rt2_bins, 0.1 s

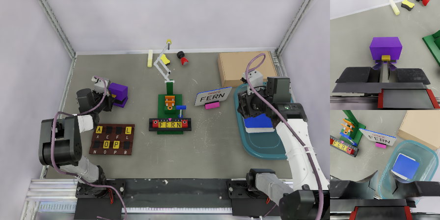R 272 -265 200, 64 31 -71, 44 -90 0, 39. L 403 298 68, 85 -30 -43, -32 -95 1, 11. Camera -167 8 959, 49 4 -87, 1 -100 -4

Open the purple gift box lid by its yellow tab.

0 128 128 128 128 128 128 144 131 127 131 130 136 128 225
